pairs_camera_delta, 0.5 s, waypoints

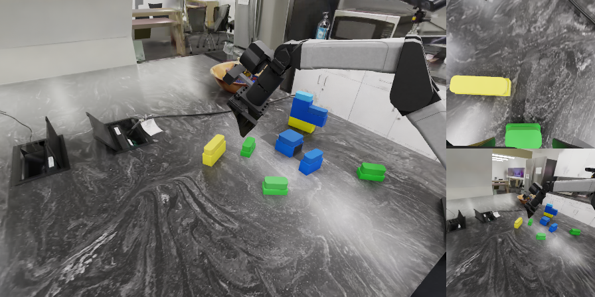R 78 -63 728, -49 56 68, 43 -52 74, 74. Camera 460, 2 -81 -58

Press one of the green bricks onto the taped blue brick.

position x=+4 y=+15 z=+8 rotation rx=-1.8 ry=+0.5 rz=-2.3
